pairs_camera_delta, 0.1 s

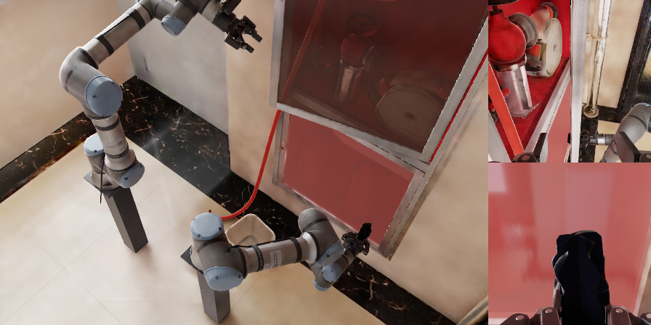R 557 342 2185, 62 -42 67, 77 51 -39, 36. L 42 -422 1672, 79 60 13, -45 71 -55, 66. Camera 2253, 0 -61 -79

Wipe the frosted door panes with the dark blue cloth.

R: position x=+8 y=+7 z=-9 rotation rx=+0.0 ry=+0.1 rz=-0.2 grip=-36 | L: rotation rx=+0.0 ry=+0.1 rz=+0.0 grip=-1
